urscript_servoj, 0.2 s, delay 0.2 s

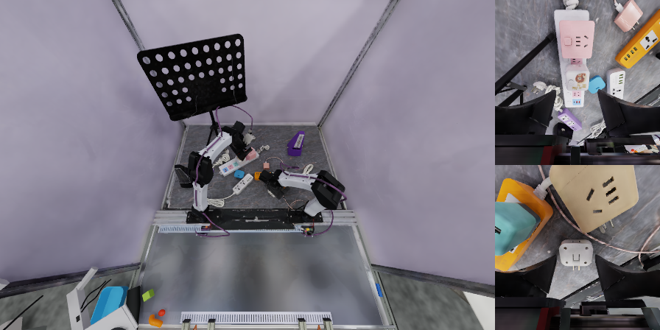R joints 53 91 47 -49 19 101, 160 -128 20, 23 -23 -94, -74 -68 -1, 84. L joints -28 117 105 -61 10 28, 378 91 130, 17 -30 -94, -84 -54 3, 87. Camera -151 35 941, 48 0 -88, 0 -100 -1
servoj([0.9164, 1.5849, 0.8244, -0.8574, 0.3381, 1.7691]) # right
rq_move(13) # right
servoj([-0.4830, 2.0336, 1.8251, -1.0607, 0.1801, 0.4817]) # left
rq_move(5) # left

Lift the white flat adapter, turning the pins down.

servoj([0.9164, 1.5831, 0.8246, -0.8582, 0.3397, 1.7692]) # right
rq_move(109) # right
servoj([-0.4812, 1.9947, 1.7852, -1.0751, 0.2140, 0.4653]) # left
rq_move(8) # left
